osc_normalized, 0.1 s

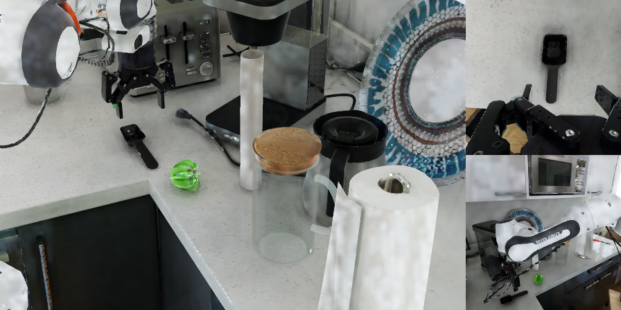R 664 199 93, 0 0 -100, 87 -50 0, 88. Camera -413 -708 841, 72 46 -52, 53 -85 0

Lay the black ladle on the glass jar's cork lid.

[-0.010, 0.001, -0.011, 0.000, 0.000, 0.000, -0.96]
